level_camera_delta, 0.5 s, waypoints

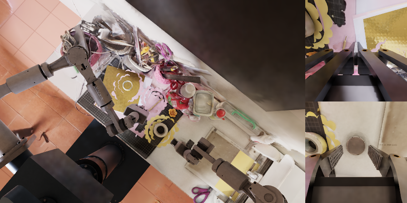R 140 1192 -140, 0 100 0, 78 0 -62, 60. L -53 1204 54, 11 97 20, -88 0 47, 0. Camera 1247, 0 100 7, 100 0 0

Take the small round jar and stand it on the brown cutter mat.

R500500500500500500499 L490510497502495499500
